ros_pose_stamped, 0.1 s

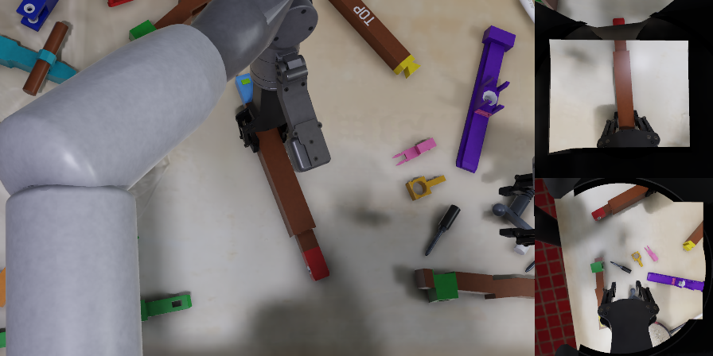R 331 -259 119, 3 43 -90, 100 -7 1, 48. L 439 46 20, -31 -13 -94, -38 93 0, 34. Camera 178 198 848, 24 -18 -96, 1 -98 18
right_pose: {position: {x: 0.3313, y: -0.2589, z: 0.1191}, orientation: {x: -0.712, y: -0.667, z: -0.163, w: 0.148}}
right_gripper: {position: 0.0476}
left_pose: {position: {x: 0.4390, y: 0.0461, z: 0.0198}, orientation: {x: 0.189, y: -0.967, z: 0.034, w: 0.168}}
left_gripper: {position: 0.0340}

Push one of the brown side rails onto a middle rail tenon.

right_pose: {position: {x: 0.3057, y: -0.2842, z: 0.1038}, orientation: {x: -0.711, y: -0.666, z: -0.164, w: 0.154}}
right_gripper: {position: 0.0471}
left_pose: {position: {x: 0.4388, y: 0.0459, z: 0.0198}, orientation: {x: 0.189, y: -0.967, z: 0.034, w: 0.168}}
left_gripper: {position: 0.0220}
